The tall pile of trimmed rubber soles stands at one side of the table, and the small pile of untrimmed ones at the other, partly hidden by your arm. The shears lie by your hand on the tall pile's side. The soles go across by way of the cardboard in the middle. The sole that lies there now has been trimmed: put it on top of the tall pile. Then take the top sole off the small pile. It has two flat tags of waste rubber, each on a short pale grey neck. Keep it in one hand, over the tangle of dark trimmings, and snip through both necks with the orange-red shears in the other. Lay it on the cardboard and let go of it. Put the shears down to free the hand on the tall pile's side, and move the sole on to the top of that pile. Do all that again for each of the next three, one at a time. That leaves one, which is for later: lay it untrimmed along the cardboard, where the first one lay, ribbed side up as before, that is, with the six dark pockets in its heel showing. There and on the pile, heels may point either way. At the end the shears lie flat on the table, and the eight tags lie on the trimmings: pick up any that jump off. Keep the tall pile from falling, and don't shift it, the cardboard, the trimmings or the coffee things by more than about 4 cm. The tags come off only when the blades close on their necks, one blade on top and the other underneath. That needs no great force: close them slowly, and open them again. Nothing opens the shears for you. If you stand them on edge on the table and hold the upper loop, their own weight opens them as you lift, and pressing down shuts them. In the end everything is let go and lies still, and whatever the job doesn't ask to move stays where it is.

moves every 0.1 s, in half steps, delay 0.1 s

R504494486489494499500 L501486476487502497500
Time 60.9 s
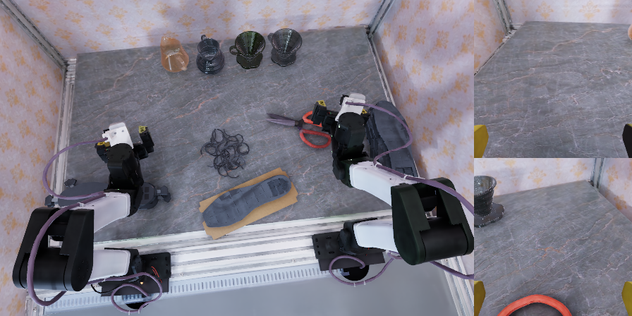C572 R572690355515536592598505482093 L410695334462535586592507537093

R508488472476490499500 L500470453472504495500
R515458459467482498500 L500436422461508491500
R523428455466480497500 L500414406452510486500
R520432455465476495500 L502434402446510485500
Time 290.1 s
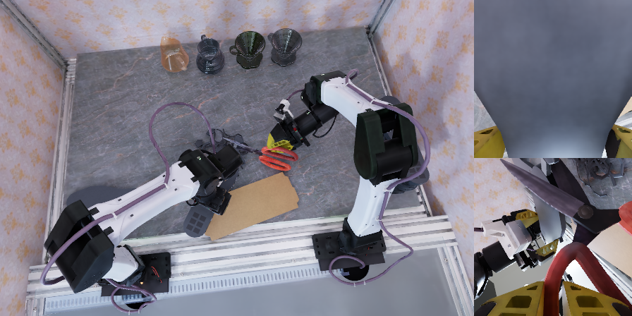C572 R519686318419538455550585482010 L475701285496600494591502458066

R500518500504502520490 L494502499
R500520500501502520490 L495504497
R500520500501504520490 L495504497
R502518499500504518490 L496504495
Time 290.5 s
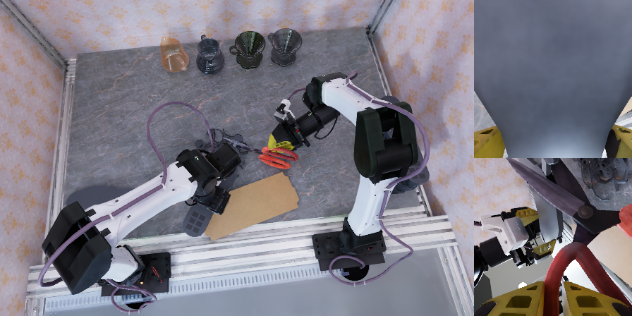C572 R519687318418536456546588486010 L475701285496600495591501458066

R500516497500504518490 L497504497
R499516498498504520490 L497504497
R499518498498504520490 L497504497
R499516498498504520490 L497502497
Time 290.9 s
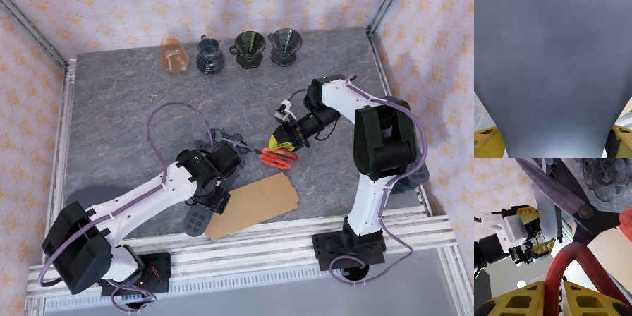C572 R520688318416533456542590488010 L475701285496600495591501458066

R500516497500504518490 L497502497
R500516497501504517490 L497502497
R499516498500504516490 L497502497
R497516500500504513490 L497502497
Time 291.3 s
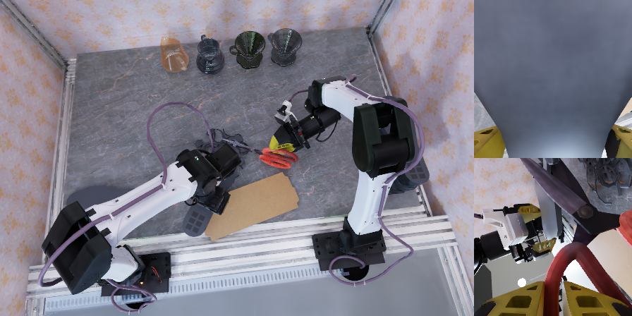C572 R520688318415530456538592489010 L474701285496600495591502458066

R497514500499504511490
R497514500498504510490
R497514500498504510490
R497514500498506510490
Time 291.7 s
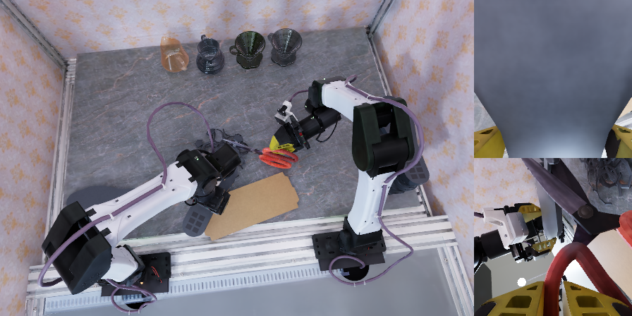C572 R520688318415529456537592489010 L474701285496600495591502458066

R496514498498504510490
R496512501498504507490
R498510501
R502506499
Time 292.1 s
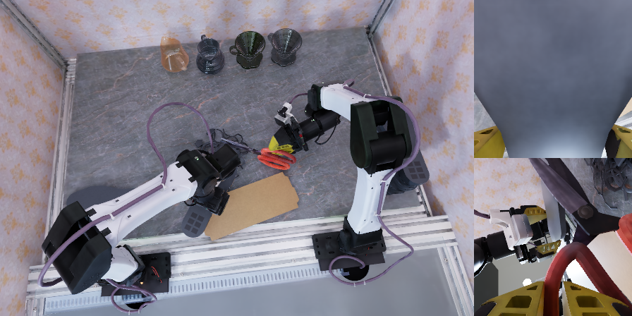C572 R519689318412523458532594487010 L474701285495600494591502458066

R503506497 L504500502
R503504497 L504500502
R503504497 L504500502
R503504497 L504498502
R503504497 L504498502
R503504497 L504498502
R503504497 L503498503
R503504497 L503498503
R503502497 L503498503
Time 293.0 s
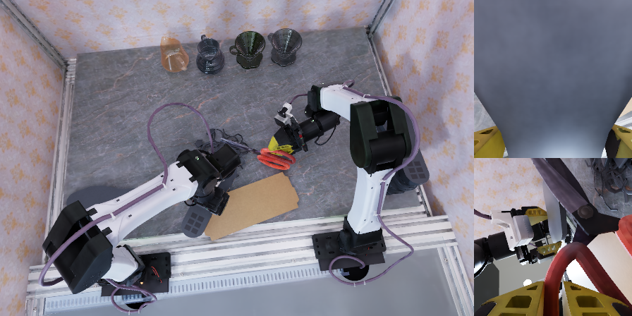C572 R519690318412523458531594487010 L474701284495600494591502458066

R503502497 L504498502
L503498503
L503498503
L503498503
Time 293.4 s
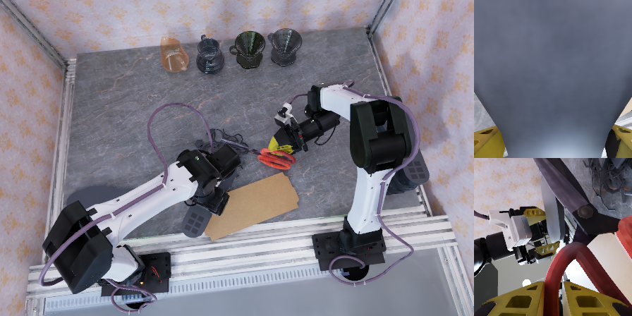C572 R519690318412524458532594487010 L474701284495600494591502458066

L503498503
L503498503
L503498503
R500496500 L504498502
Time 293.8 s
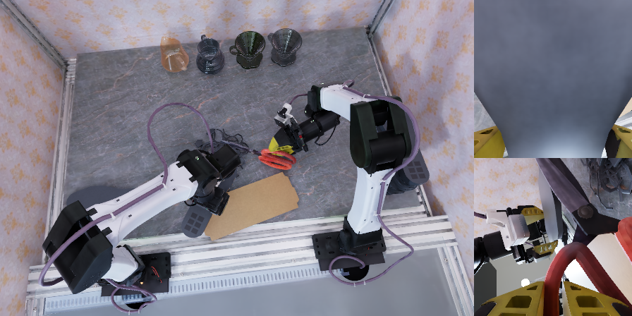C572 R520691318413525458533594488010 L474701284495600494591502458066

R500496500 L504498502
R498494501 L503498503
R498494501 L503500503
R500478500 L491496489
R500462500497502500490 L480496473
R504436499502504499490 L476494462500502500490
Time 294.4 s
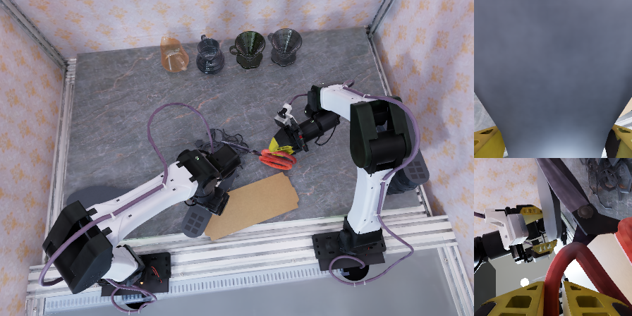C572 R520691318413525457533594488010 L474701284495600494591502458066

R508412501506506498490 L473494455502506499490
R519396507516510494490 L492494465502514499490
R530392514525514492490 L505500475500520500490
R531418518533510493490 L518504487500526500490
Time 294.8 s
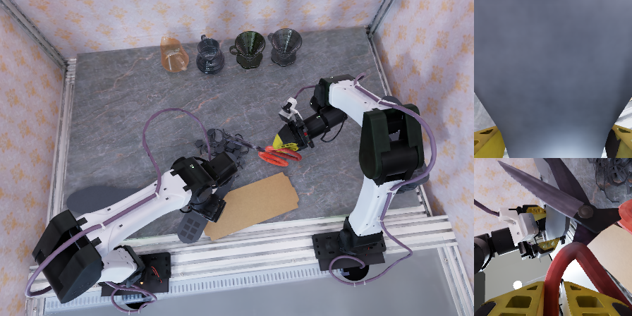C572 R523682317414532461537593495010 L472701280495600494589502455066

R529444523536504493490 L526508494498530501490
R522476523539498494490 L533510502500534503490
R520494527545494494490 L538510505501534502490
R523504530555494494490 L535508505503536500490
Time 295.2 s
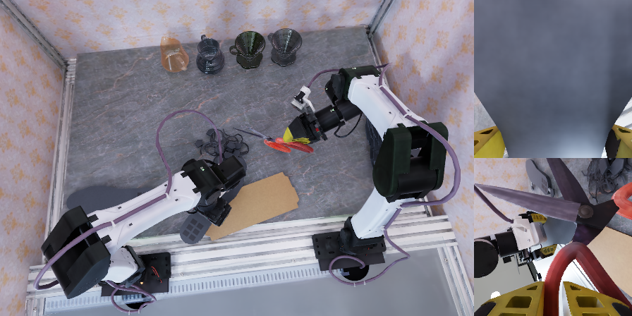C572 R528675319416544468544589508010 L476702279493600493583502444066

R524510538566494495490 L535506507503536500490
R525520539569494495490 L537506510503536500490
R523528540570492494490 L539508512503536500490
R524536545573492494490 L536510509503536500490
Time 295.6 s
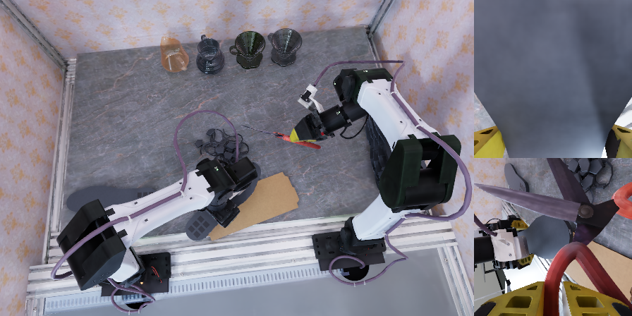C572 R533678321421557477551582528010 L482703280492599493573501432066

R525538552576492494490 L533510509504536502490
R525540558577492493490 L535508510504536502490
R525540565580490493490 L536508512504536502490
R525542570583490493490 L536508512504536502490
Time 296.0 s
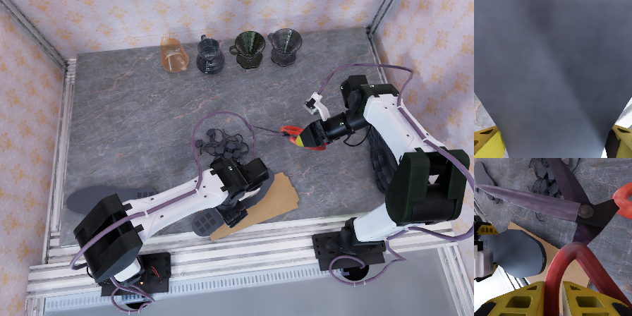C572 R539687323426567491556569546010 L488704281492599494561500421066

R526542575585490492490 L535510510504536502490
R525544580586490491490 L539512512506536501490
R526546585589488488490 L541514515509536498490
R530552589588490487490 L533528514509530498490
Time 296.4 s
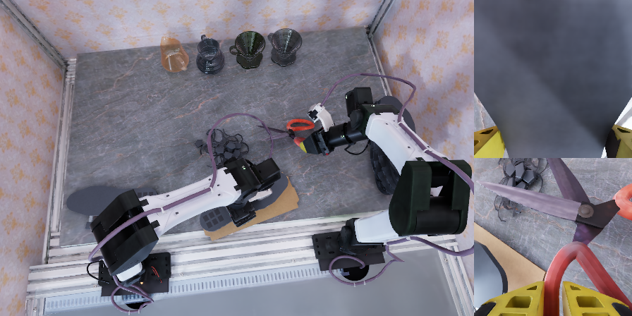C572 R544698325430571506558552563010 L495706282492600494549499413066

R534554594589490485490 L526540515509524498490
R526530585573492488490 L517532514508516501490
R525524589573494488490 L506538510507512502490
R523524596576492488490 L498542504507508502490
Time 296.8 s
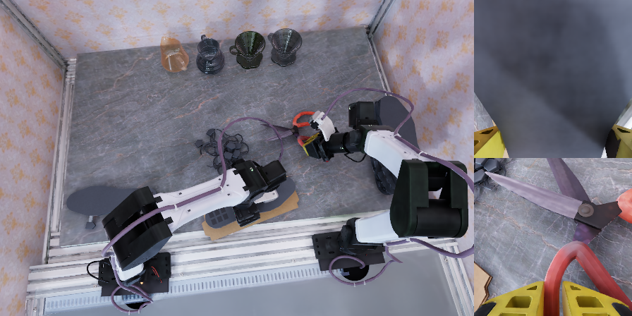C572 R549708330434572524560530574010 L498710282492600495541498409066

R514530582566492492490 L494542502505506503490
R506528570553490495490 L486542499504506507490
R504522554536494496490 L486534499504506507490
R502522540524494498490 L489524499505506506490
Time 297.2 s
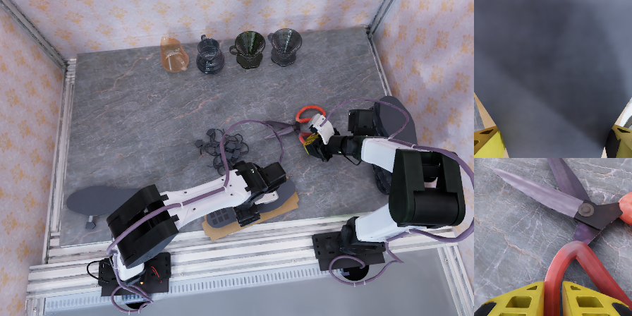C572 R551715335436569535559514580010 L498714283492600495540498408066

R502512530520496499490 L490518501505506506490
R501508526516498500490 L490516501505506506490
R501504520514498501490 L490516501505506506490
R501502520511500501490 L490514501505506506490
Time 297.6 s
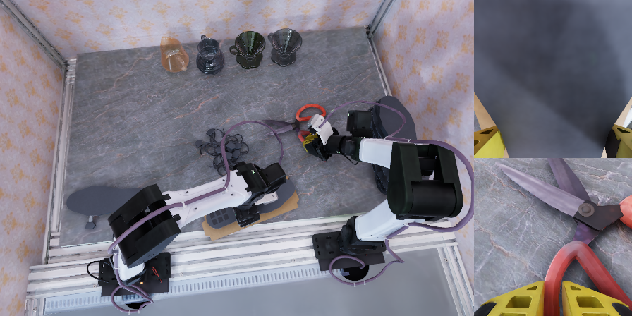C572 R551717337437568537558510581010 L498715283492600495539499408066

R501502520511498501490 L490514501504504505519
R501502520511498501490 L493510501503502503519
R500500518511500501490 L496506501501500502517
R500498516507500502490
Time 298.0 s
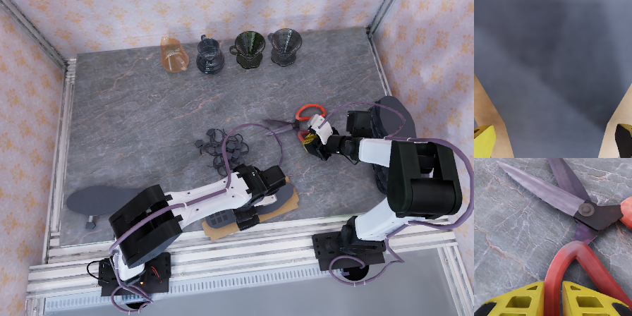C572 R551718337436567538557508582010 L497716283490599497538501407083

R500496513507500502490
R499496511
R499494508503500500514 L485490492495500507500
R499494506503500500514 L473480483492500512500
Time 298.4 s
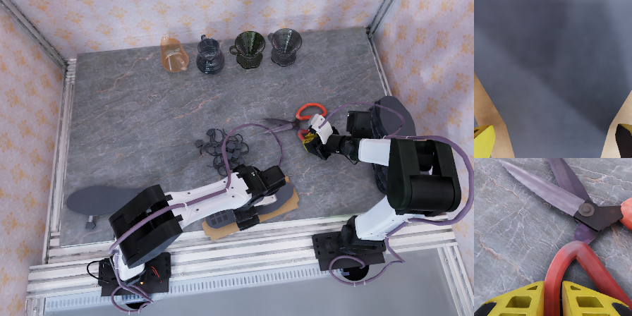C572 R551718338436566539557507582011 L497717283490599498537502407083

R499494496496500501512 L474454485493500511500
R497494481488500502500 L478428487495500509500
R496496480487500500500 L488428492
R496476483488498502500 L507416502502500496500
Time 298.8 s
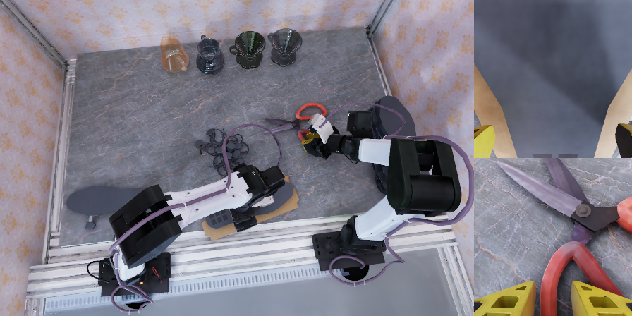C572 R551718339436566540558507581023 L495714281485599495537501407083

R496456485490498501500 L515406508507500489500
R496446493496498501500 L515414508507500489500
R497446500500498500500 L508430504505500491500
R496458498500498500500 L497448497
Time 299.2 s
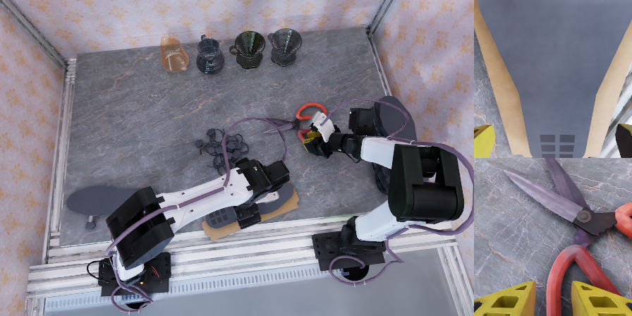C572 R551714338436566539558508581023 L498708283488599497537502407083

R496468495 L493458495
R497468497500498500500 L495460497
R497466500 L497460497
R497462503503498500500 L499464498
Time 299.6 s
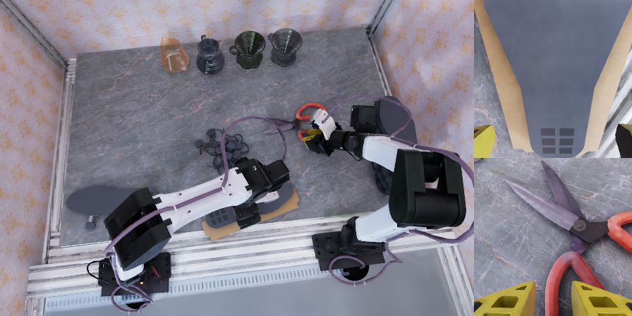C572 R551711339436566539558507581023 L497706283488599497537502407083

R497464503 L500474500
R497470500 L499488498
R497476497
R496480495
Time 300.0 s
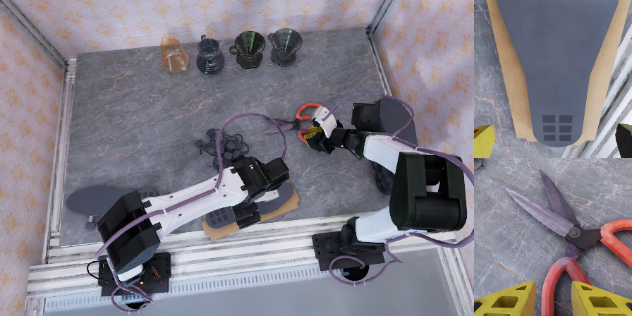C572 R551709340436565541558506581023 L497701283490599498537502407083

R496478495 L503504500
R496478495 L503504500
R496482495 L503504500
R496490495 L503504500
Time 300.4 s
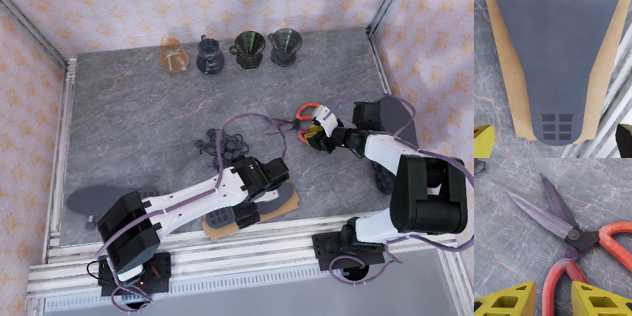C572 R551707340436565541558506581023 L497701283490599498537502407083

R496500495 L503504500
R496502495 L503504500
hold
hold
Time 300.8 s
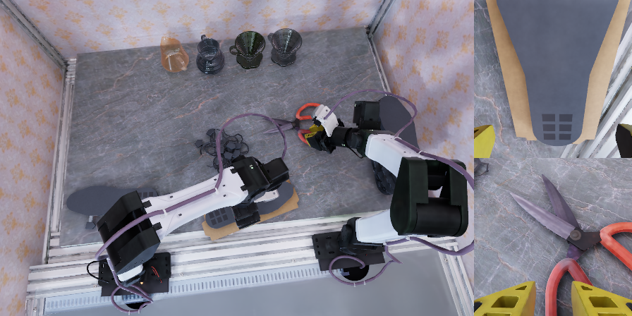C572 R551707339436566540558507581023 L497701283490599498537502407083

hold
hold
R489506478492494491540 L474494503500490500509
R479512453483488483540 L445484506500480500509
R483512454484488484540 L444484505500480500505
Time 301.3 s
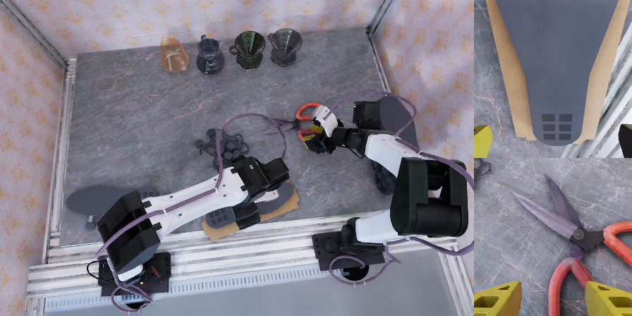C572 R550707338436567538557508582052 L496701282489599498537502407089

R483510454488486479531 L430476509502472499500
R483510454488484476521 L422472510502468499500
R476508450490480472506 L404474507498462501500
R481506459491482476500 L420478504498466501500
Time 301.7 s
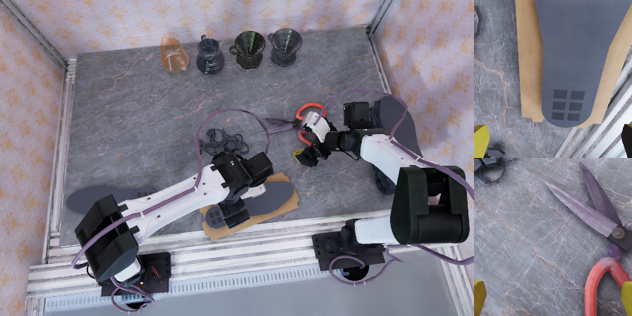C572 R545706331437573527549510586092 L487698284491600498546502411092

R485508457491482474500 L417478504498466501500
R486510455491480471500 L412478503497464503500
R478508448492476468500 L399476506497460503500
R488508461494484474500 L420480501497468503500
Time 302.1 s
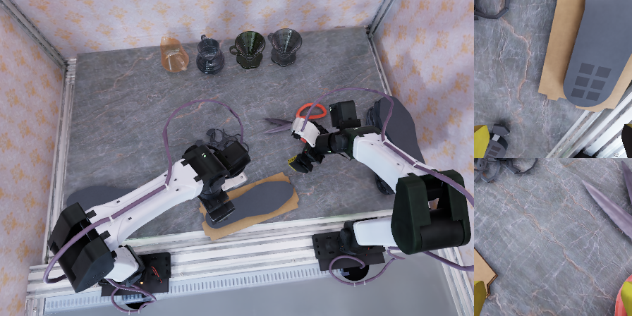C572 R539706325441579518540509591092 L476693287494600499559503419092

R489506462495484475500 L424482503495468504500
R484504459495482473500 L420482507495466504500
R474500454497476471500 L408480514495460504500
R469498450498474470500 L401474512496458501500
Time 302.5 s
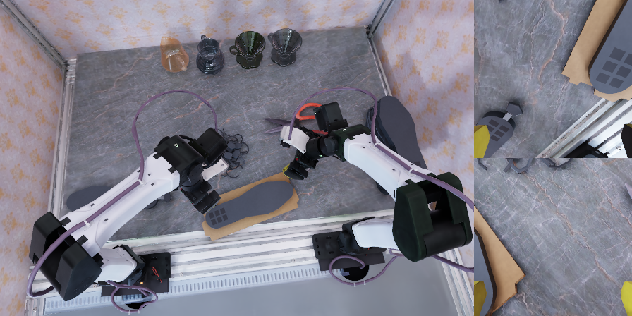C572 R533705319447584509529508595092 L466689291495600499571503429092

R475500451498478470500 L401474507497460500500
R477502454500480469500 L404474504497462500500
R478502455500480469500 L407476494497466500500
R477502457500482469500 L408476486496468501500
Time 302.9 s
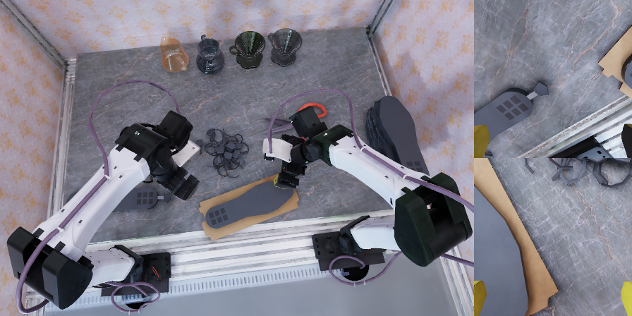C572 R525704310455589501512505599092 L452684296496600501585503447092

R477502457502482467500 L405476483497470500500
R493510470500492472500 L431484480494480499500
R496516470498492470500 L432486478496480498500
R493520467499492467500 L430484478496480498500
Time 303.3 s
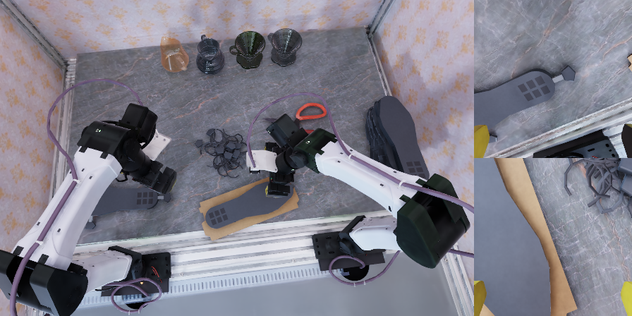C572 R518701304462593498499502600092 L439680296497600502592504461092

R482516460500486466500 L415478480499472498500
R490514469500490472500 L435482479497480497500
R494514474503492472500 L439478483500480497500
R491516471504490468500 L434474490500478497500
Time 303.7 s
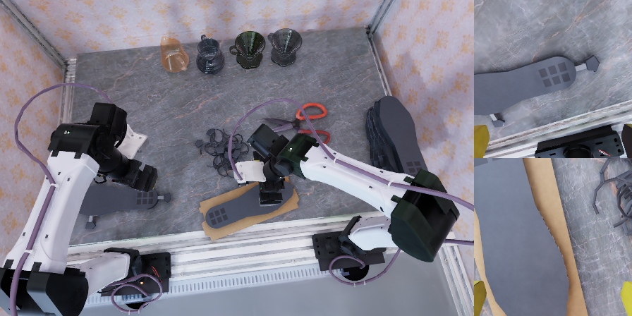C572 R512700297470595494489502599092 L427678295496600501596504473092

R482516463506484466500 L420468494505472496500
R490516472505488472500 L442474493505480496500
R494516474507490471500 L445476494502482496500
R494516477508492470500 L446474495502480496500
